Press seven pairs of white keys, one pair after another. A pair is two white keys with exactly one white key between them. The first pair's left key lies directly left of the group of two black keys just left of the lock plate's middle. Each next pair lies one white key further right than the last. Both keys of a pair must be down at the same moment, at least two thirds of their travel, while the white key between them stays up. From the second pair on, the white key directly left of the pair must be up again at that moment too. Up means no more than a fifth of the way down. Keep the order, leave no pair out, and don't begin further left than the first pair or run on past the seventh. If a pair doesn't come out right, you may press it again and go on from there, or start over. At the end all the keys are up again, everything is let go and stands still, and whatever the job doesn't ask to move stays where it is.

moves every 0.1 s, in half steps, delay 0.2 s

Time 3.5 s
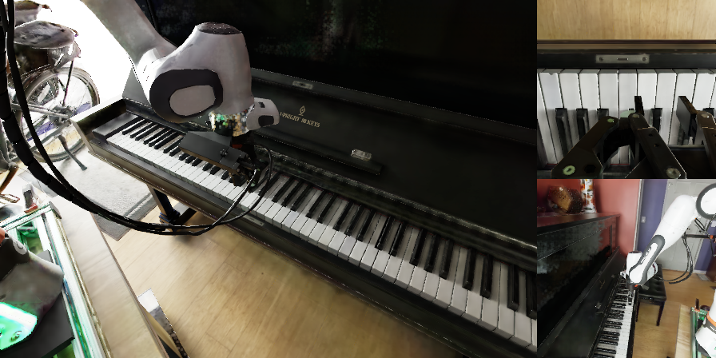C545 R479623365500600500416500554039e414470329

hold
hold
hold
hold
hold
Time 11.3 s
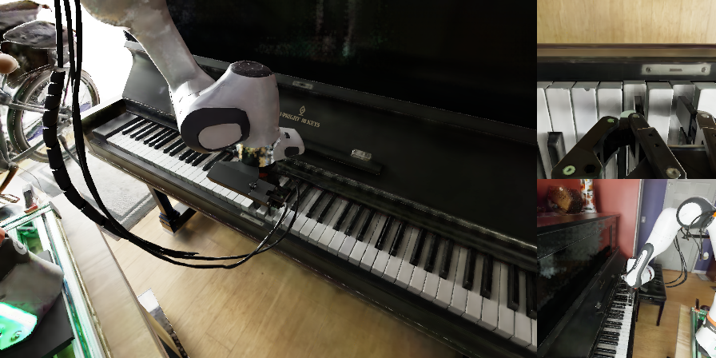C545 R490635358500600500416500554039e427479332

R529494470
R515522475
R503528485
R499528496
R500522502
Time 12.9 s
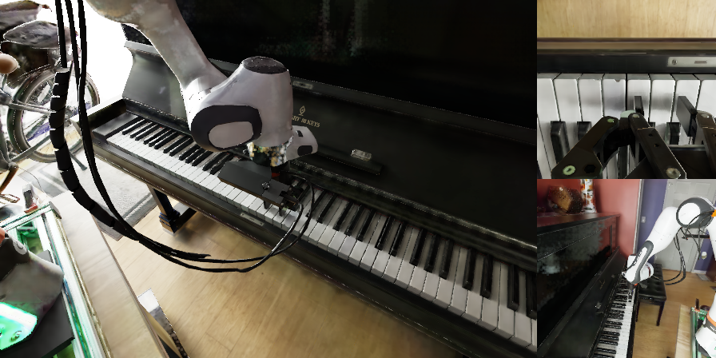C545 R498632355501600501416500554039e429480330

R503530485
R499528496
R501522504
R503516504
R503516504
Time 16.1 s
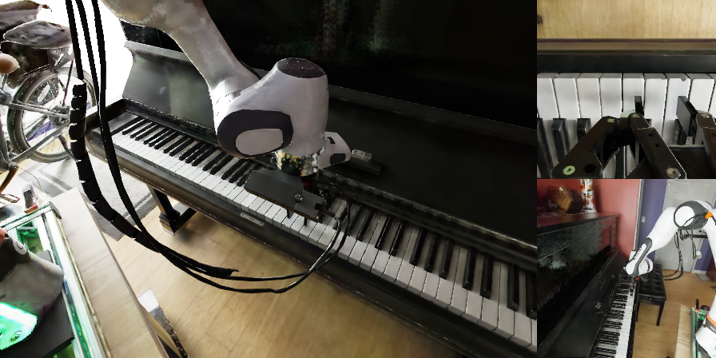C545 R510632346501600501416500554039e433482326

R502520498
R502516500
R504514501
R504514501
R504514501
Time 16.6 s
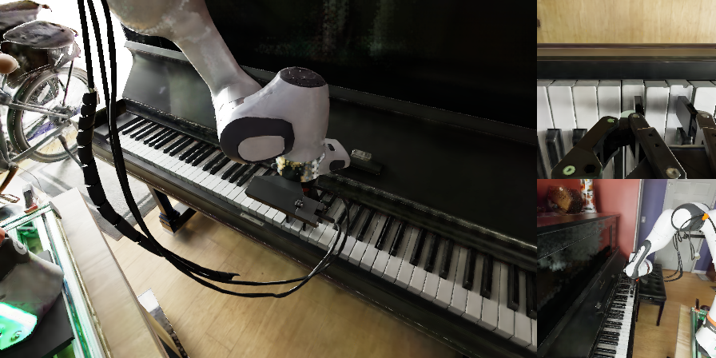C545 R509635345499600500416499554039e435484327

R504510501
R504508501
R504506501
R504504501
R504504501
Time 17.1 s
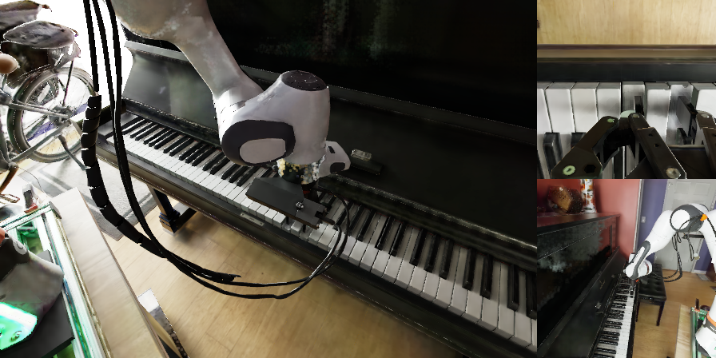C545 R509636345499600499416499554039e435485327

R504504501
R502504502
hold
hold
hold
hold
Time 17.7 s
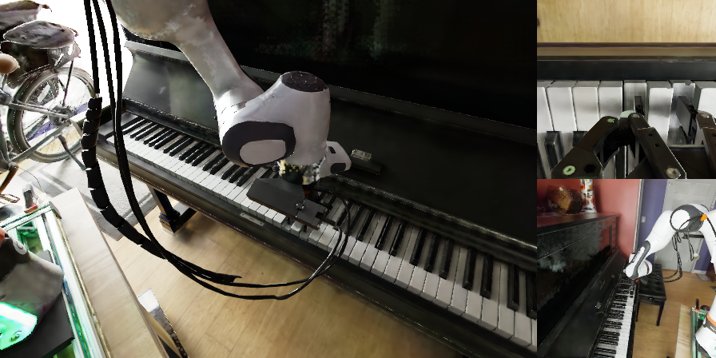C545 R510636345500600500416500554039e435484327

R498468500
R498434500
R489390488498500500540
R476354472498500500540
R455346448496500503540
R433354430497500505536
R431396440497498505527
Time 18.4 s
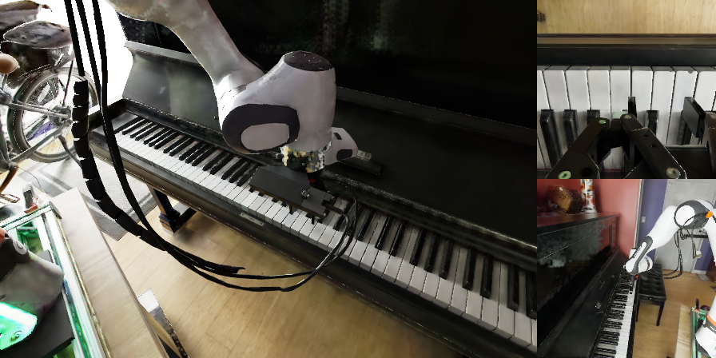C545 R513623344502600501416501554059e430479324

R439434459497498505518
R450462475497498505510
R460478483495498505500
R469482486495498505500
R473480487495498505500
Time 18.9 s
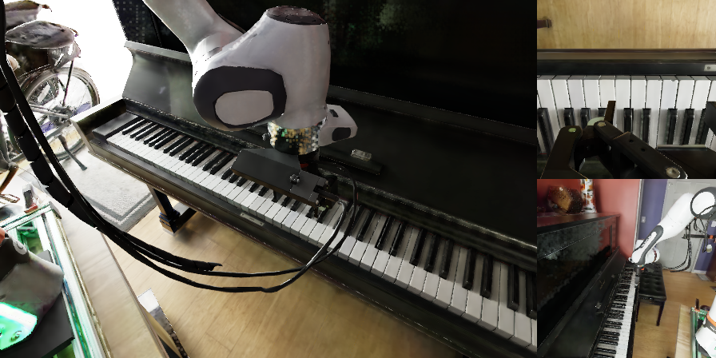C545 R508613339502600502416500554086e421470318

R478480490
R484482493
R489488498
R494494501
hold
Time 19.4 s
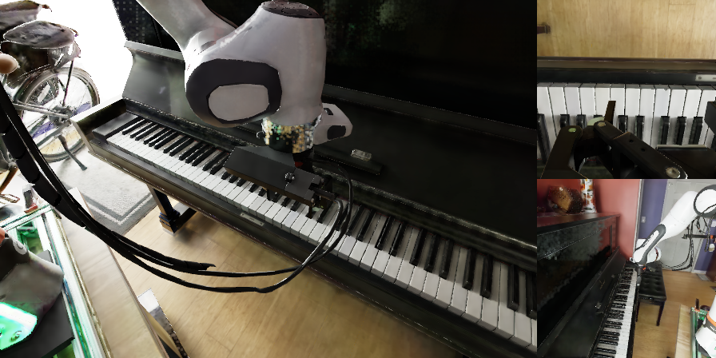C545 R505610337499600500415500553086e418469318

R502504502
R504506499
R506504499
R506504499
R506504501
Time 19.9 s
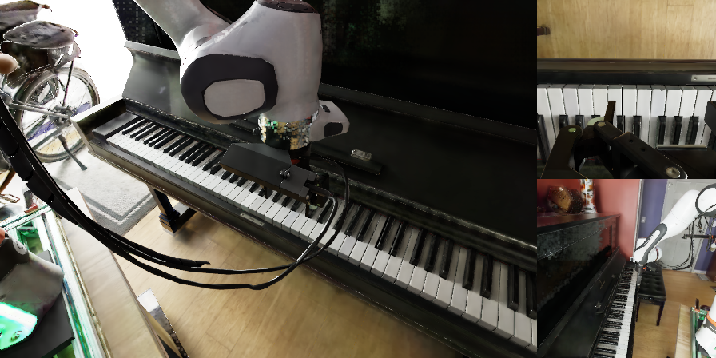C545 R504610337499600499416500554086e417468317

R504504501
R504504501
R504504501
R504504501
R506504501
R506502501
R507500503
R507500503
R504500501
hold
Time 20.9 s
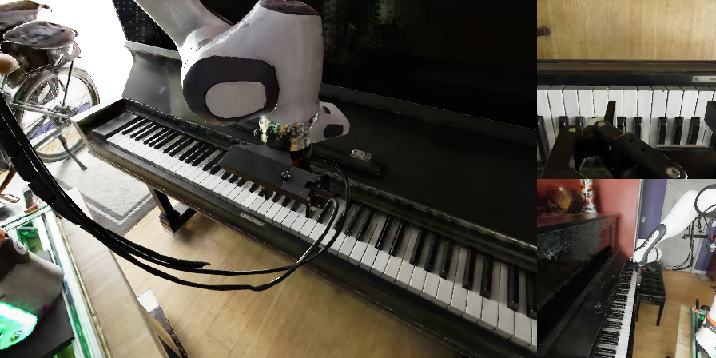C545 R504610337499600499416500554086e418469318

hold
hold
hold
hold
hold
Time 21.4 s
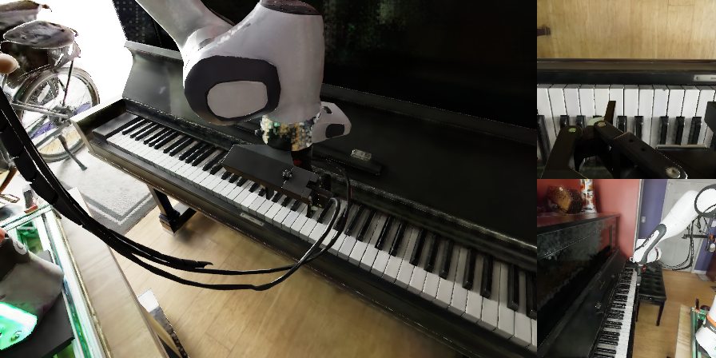C545 R505610337499600499416500554086e418469318

hold
hold
hold
hold
hold
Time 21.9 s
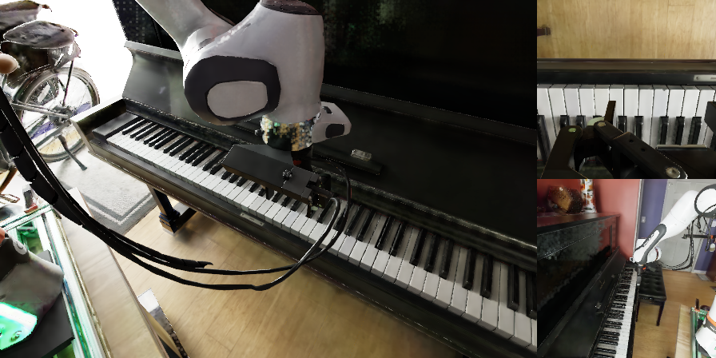C545 R505610337499600499416500554086e418469318

hold
hold
hold
hold
hold
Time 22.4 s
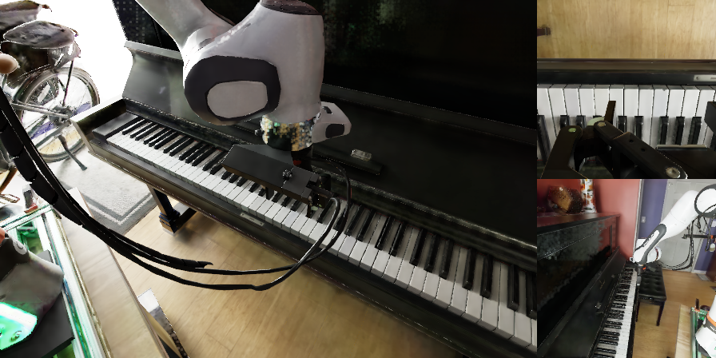C545 R505610337499600499416500554086e418469318

done
